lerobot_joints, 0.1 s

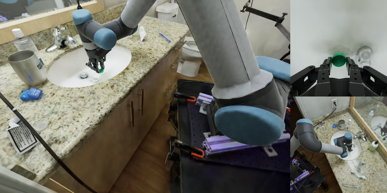R joints -212 -46 95 -145 -99 169, 624 -281 -99, 1 -18 -98, 38 91 -17, 30. Camera 297 349 372, 7 -69 -72, -99 -13 4
{"j1.pos": -212.4, "j2.pos": -46.3, "j3.pos": 95.2, "j4.pos": -145.2, "j5.pos": -98.8, "j6.pos": 169.5, "grip.pos": 35}

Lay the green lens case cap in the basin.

{"j1.pos": -212.4, "j2.pos": -45.3, "j3.pos": 95.2, "j4.pos": -146.4, "j5.pos": -98.7, "j6.pos": 169.4, "grip.pos": 17}
